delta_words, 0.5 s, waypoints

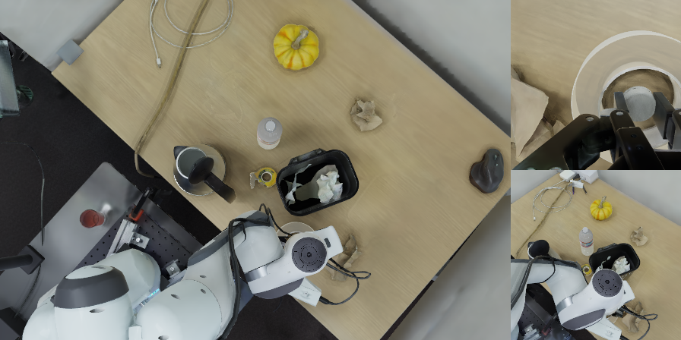R 113 1307 -79, 1 100 -4, -92 3 40, 27. Camera 1354, 0 99 10, 100 0 0

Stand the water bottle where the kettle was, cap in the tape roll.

R left 1 down 36 away 9 tipaway 2 tipleft 1 close 27
